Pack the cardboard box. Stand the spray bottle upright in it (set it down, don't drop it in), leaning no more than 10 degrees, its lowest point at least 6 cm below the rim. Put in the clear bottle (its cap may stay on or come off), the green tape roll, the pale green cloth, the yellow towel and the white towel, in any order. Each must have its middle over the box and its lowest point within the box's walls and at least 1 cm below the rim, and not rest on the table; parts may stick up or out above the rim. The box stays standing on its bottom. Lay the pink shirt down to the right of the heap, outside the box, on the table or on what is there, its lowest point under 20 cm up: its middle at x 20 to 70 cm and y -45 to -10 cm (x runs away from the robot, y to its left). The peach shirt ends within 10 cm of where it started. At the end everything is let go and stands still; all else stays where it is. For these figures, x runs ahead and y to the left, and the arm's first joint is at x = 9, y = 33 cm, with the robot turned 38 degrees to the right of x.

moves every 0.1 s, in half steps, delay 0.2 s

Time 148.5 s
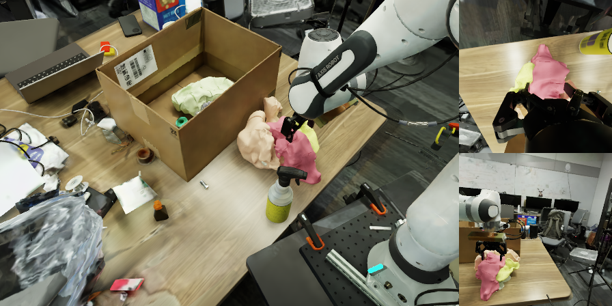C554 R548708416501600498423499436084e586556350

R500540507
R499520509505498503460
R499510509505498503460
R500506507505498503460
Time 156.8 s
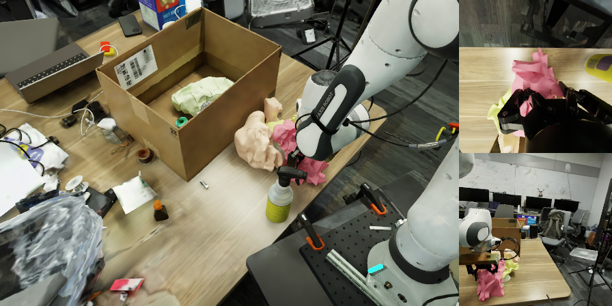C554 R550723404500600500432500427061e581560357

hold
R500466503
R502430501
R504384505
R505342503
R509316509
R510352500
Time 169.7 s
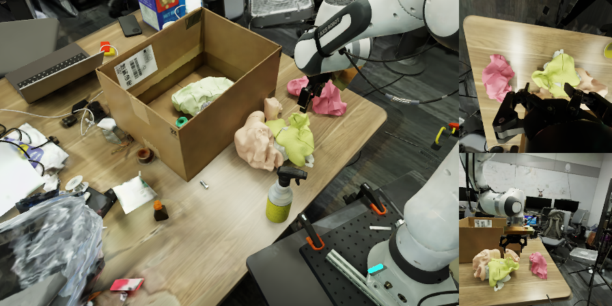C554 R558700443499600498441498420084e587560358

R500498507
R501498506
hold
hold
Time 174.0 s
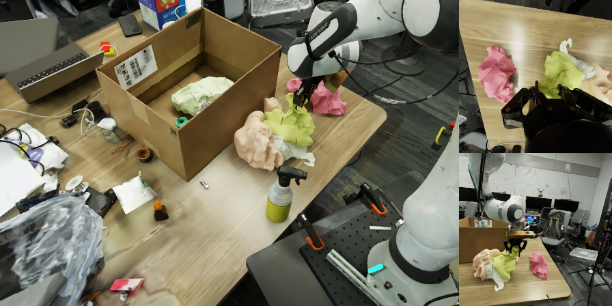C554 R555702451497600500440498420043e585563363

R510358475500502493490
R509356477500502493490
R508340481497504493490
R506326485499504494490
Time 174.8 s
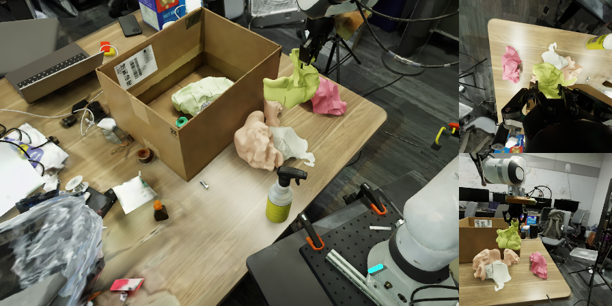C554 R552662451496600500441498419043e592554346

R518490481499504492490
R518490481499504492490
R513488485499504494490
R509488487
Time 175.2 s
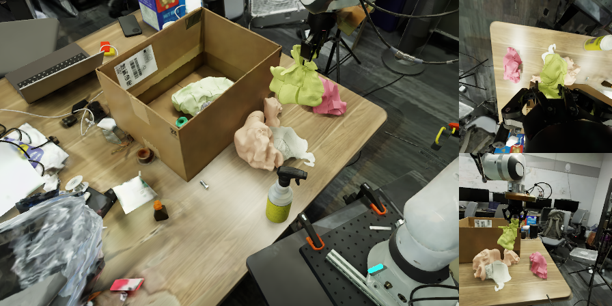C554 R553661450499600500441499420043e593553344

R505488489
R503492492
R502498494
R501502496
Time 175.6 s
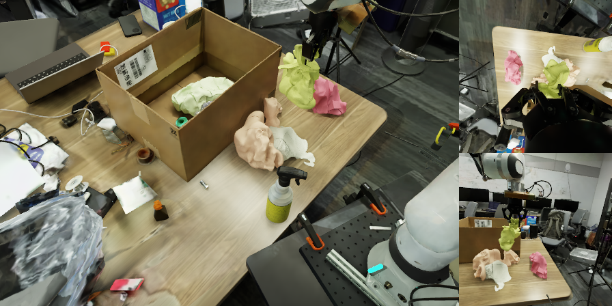C554 R554659449500600500440500420043e593553343

R501504498
hold
hold
hold
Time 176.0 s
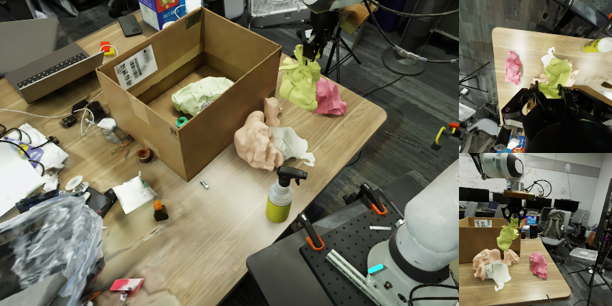C554 R554660448500600499439499420043e594553342

hold
hold
hold
hold
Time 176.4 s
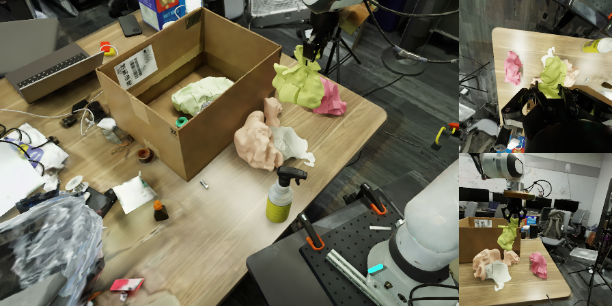C554 R554660448500600499439499420043e594553342

hold
hold
hold
hold
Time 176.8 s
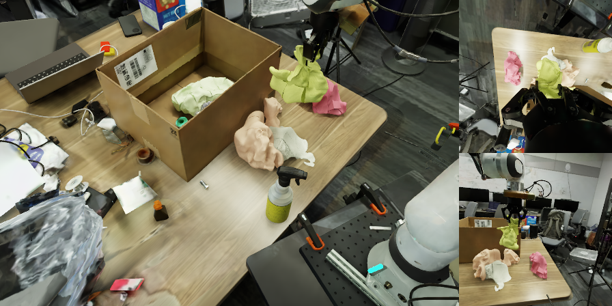C554 R554660448500600499439499420043e594553342

hold
hold
hold
hold
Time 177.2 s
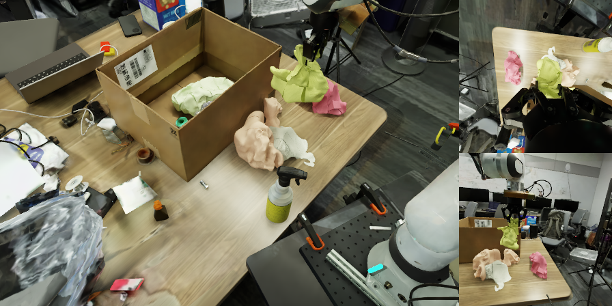C554 R554660448500600500439500420043e594553342

hold
hold
hold
hold
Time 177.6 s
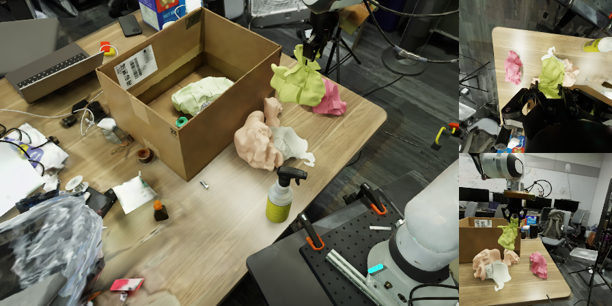C554 R554660448500600500439500420043e594553342

hold
hold
hold
hold
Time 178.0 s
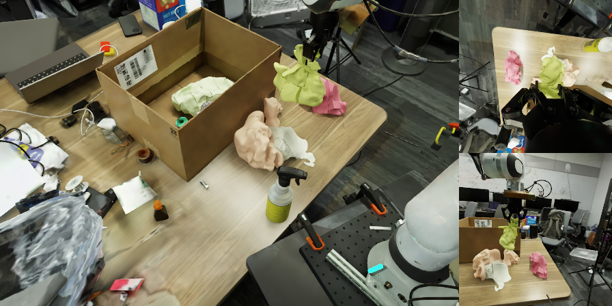C554 R554660448500600500439500420043e594553342

hold
hold
hold
hold
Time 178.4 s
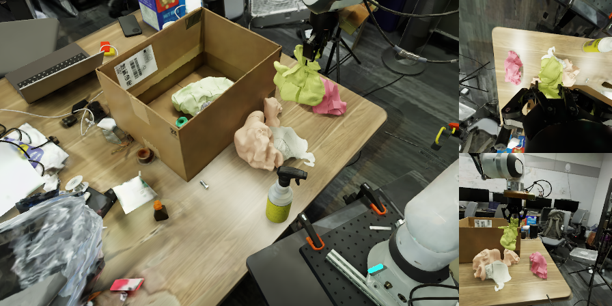C554 R554660448500600500439500420043e594553342

hold
hold
hold
hold
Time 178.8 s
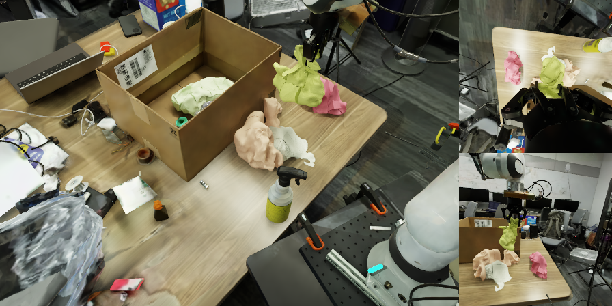C554 R554660448500600500440500420043e594553343

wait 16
R483470507
R465438514
R447402523
R433378526498504499490
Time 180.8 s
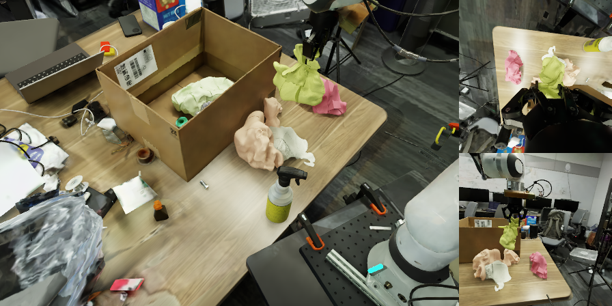C554 R553657450500600501440500420043e593553343

R426366528498506499490
R422366530497508498490
R425380530496508499490
R428396532494508498490
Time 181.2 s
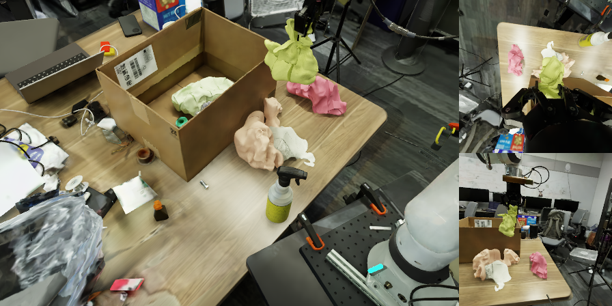C554 R544638454499600502440501420043e592553344

R422408537494508498490
R410414544494508498490
R402430548499508502490
R399446548504506505490
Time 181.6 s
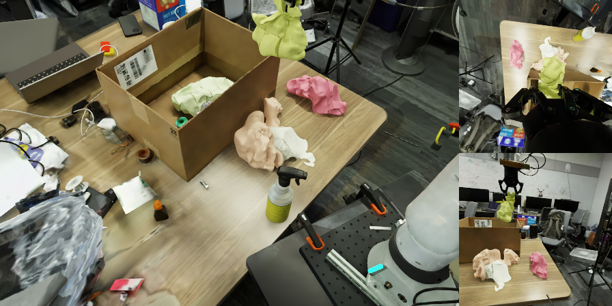C554 R534621459499600502439501421043e587556349

R406460546507506507490
R408474543509506509490
R407480541510508510490
R407486541512508511490
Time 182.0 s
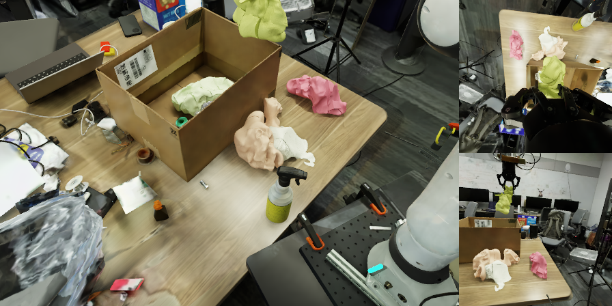C554 R520614466496600506439502421043e581560357

R403496543513508512490
R401508545515506513490
R404514545516506512490
R412532540513506509490
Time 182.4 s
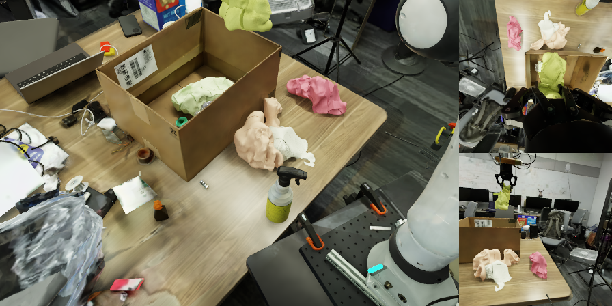C554 R509613471491599512438504422043e577564361

R419548538510506507490
R428556535507506505490
R444570526502506501490
R458580521497506498490
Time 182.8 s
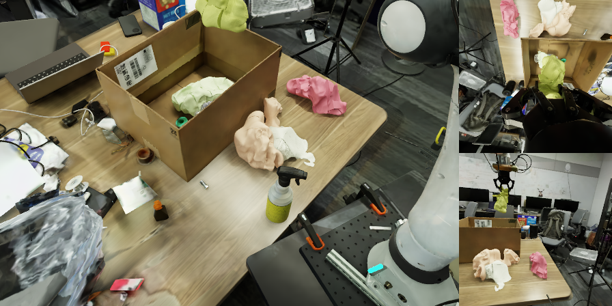C554 R496620477486597518437506422043e572568365

R467582516496506495490
R476586510495506494490
R481588506495504494490
R486586502495504494490
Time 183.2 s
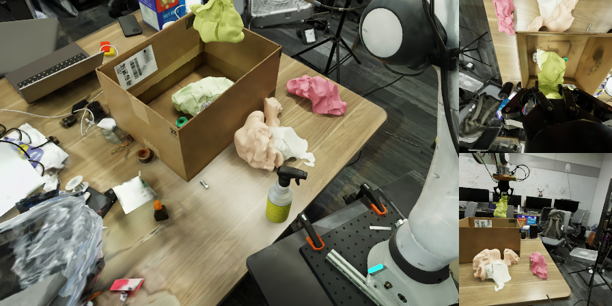C554 R492633479488598515437504423043e569574370

R489586502495504494490
R490590500495504494490
R493588500495504494490
R494592498495504494490
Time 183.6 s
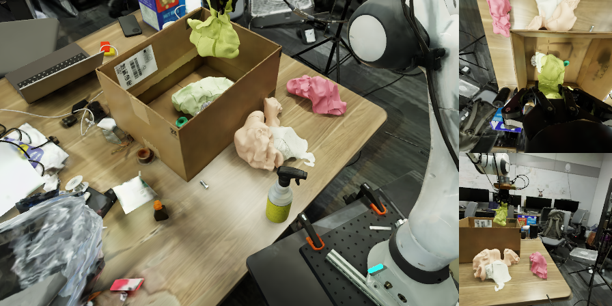C554 R492645480490599512437503422043e566578373

R495594497495504494490
R495592497495504494490
R497592498496504492490
R497594498496504492490
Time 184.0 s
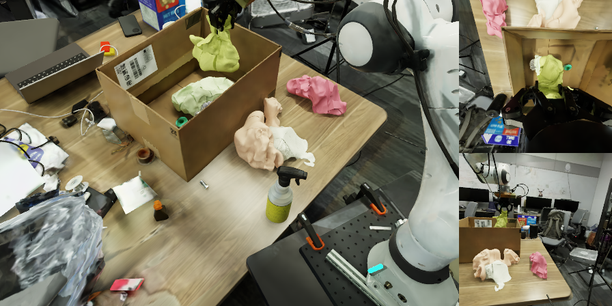C554 R491661480493600507437501422043e564583376

R497590498496504492490
R497562500497504493490
R496552502499504494490
R495542504499504494490
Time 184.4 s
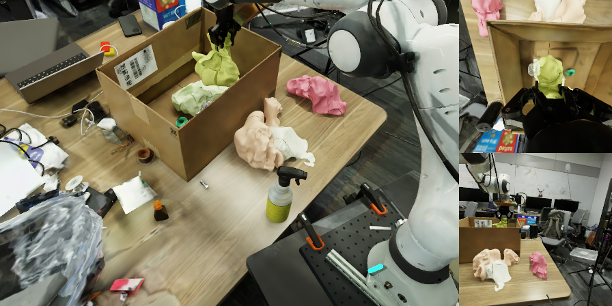C554 R491674479496600503437500422043e562588379

R495540504499504494490
R497536505501504496490
R497532505501504496490
R497528505501504496490
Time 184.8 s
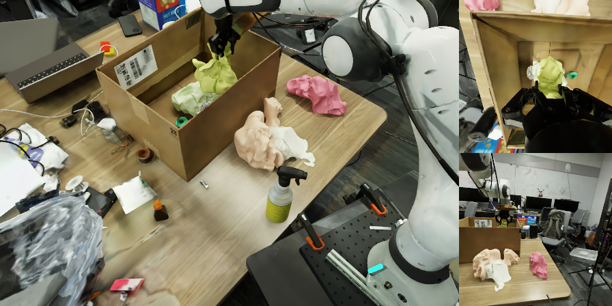C554 R491682479497600501437499422043e560592381

R495522507501504496490
R497520505501504496490
R497518505501504496490
R498512503
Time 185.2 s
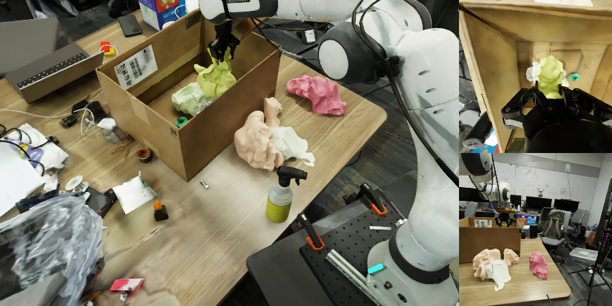C554 R491686479498600500437499422043e560595382

R497512500501504496490
R497512500501504496490
R497508500501504496540
R497506500501504496540
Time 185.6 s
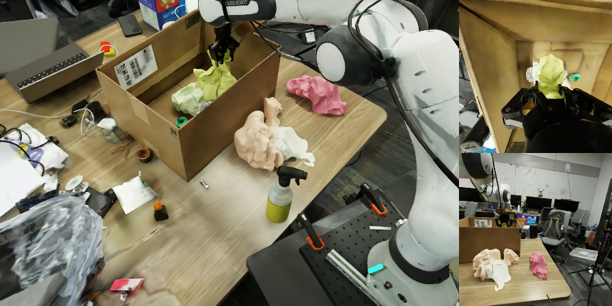C554 R491688479498600499437498422043e559596383

R498502499501504496540
R498500499501504496533
R500500497501504496524
R500500497501504496515
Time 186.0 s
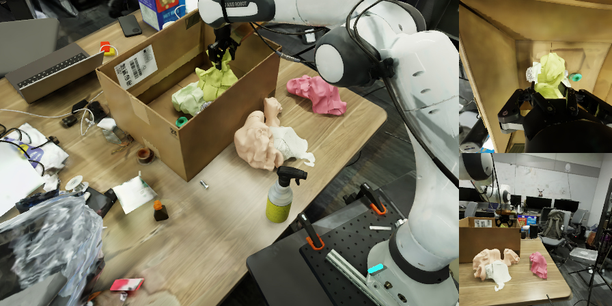C554 R491689480498600499437498422069e559597383

R501500496501504496507
hold
hold
hold
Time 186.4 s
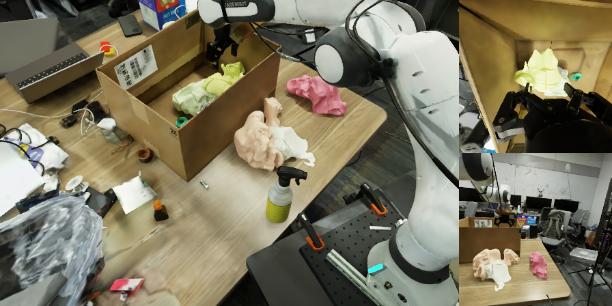C554 R491689479499600499436499424084e559597383

hold
hold
hold
hold
